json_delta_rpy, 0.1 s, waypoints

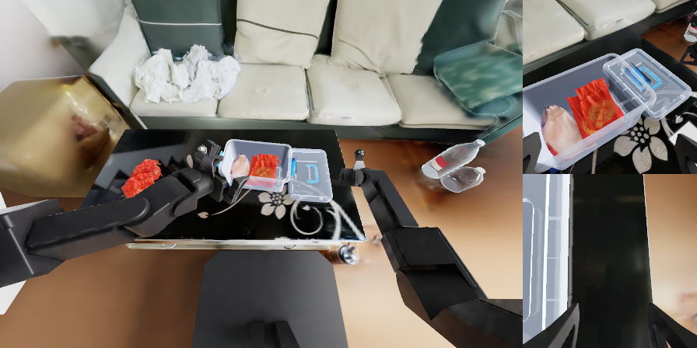R 564 -337 71, 50 -4 -87, -7 -100 0, 52. L 460 108 309, 67 -57 -47, -64 -76 0, 98. Base. Camera 217 27 696, 50 1 -86, 0 -100 -1

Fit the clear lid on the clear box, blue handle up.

{"right": {"position": {"x": 3.8, "y": 3.1, "z": 1.6}, "rotation": {"roll": 0.0, "pitch": -0.2, "yaw": 0.0}}, "left": {"position": {"x": 0.0, "y": 0.2, "z": -0.1}, "grip": 1.00}}
